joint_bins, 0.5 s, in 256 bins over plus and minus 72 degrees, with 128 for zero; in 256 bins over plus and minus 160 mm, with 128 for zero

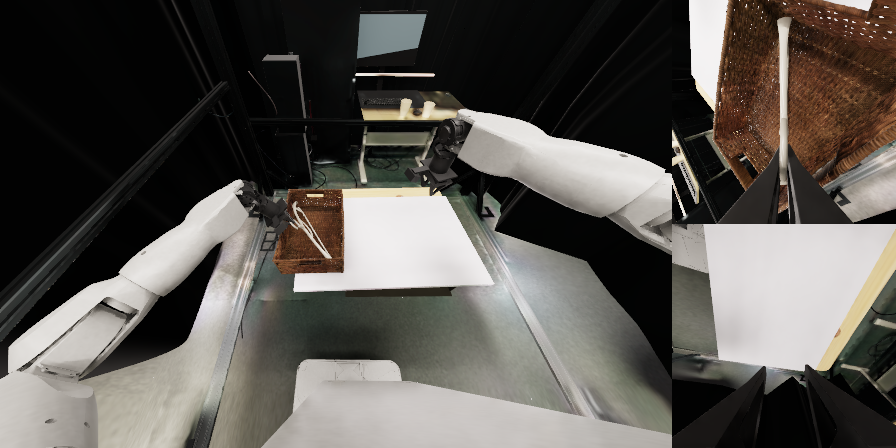R joints -84 -50 88 87 7 -21 87, 660 -260 293, 5 -5 -100, 96 28 3, 45. L joints 36 52 -44 -89 -20 -39 62, 612 236 158, 12 -54 -83, -44 72 -53, 6. Torso joints -380. Camera 161 61 744, 60 0 -80, 1 -100 0

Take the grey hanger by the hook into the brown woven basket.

128 128 128 128 128 128 128 128 127 128 129 128 128 127 128 100 128
